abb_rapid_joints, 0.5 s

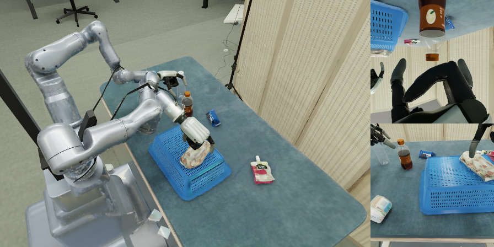R joints 94 -113 65 -51 23 124 -76, 414 -152 178, 32 19 -93, 51 -86 0, 103, tips -41 70 135, -47 164 138, -44 86 82, -52 85 64, -65 83 51. L joints -64 -74 -8 -96 4 64 4, 530 220 158, 47 -79 -39, 86 51 0, 94, tips 33 68 135, 49 152 142, 48 82 96, 54 78 73, 64 80 57. Camera 89 -647 946, 33 60 -73, 88 -48 0
T_ROB_R: MoveAbsJ [94.3,-113.2,64.6,-50.9,22.6,123.7,-75.6], vmax, fine, tool0;
T_ROB_R: g_MoveTo 103.0;
T_ROB_R: Set_thumb [-41.2,70.3,135.0];
T_ROB_R: Set_index [-46.6,163.6,137.8];
T_ROB_R: Set_middle [-43.7,86.3,81.7];
T_ROB_R: Set_ring [-52.3,84.7,63.7];
T_ROB_R: Set_little [-65.4,83.0,51.1];
T_ROB_L: MoveAbsJ [-63.9,-74.5,-8.2,-95.6,3.8,63.8,3.5], vmax, fine, tool0;
T_ROB_L: g_MoveTo 94.5;
T_ROB_L: Set_thumb [32.9,68.5,134.9];
T_ROB_L: Set_index [49.1,152.5,141.9];
T_ROB_L: Set_middle [48.3,81.5,96.0];
T_ROB_L: Set_ring [53.8,78.1,73.0];
T_ROB_L: Set_little [64.3,80.5,57.0];

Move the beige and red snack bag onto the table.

T_ROB_R: MoveAbsJ [95.9,-114.0,61.3,-47.6,26.7,120.9,-72.9], vmax, fine, tool0;
T_ROB_L: g_MoveTo 101.7;
T_ROB_L: Set_thumb [32.8,68.9,134.7];
T_ROB_L: Set_index [49.2,152.1,142.0];
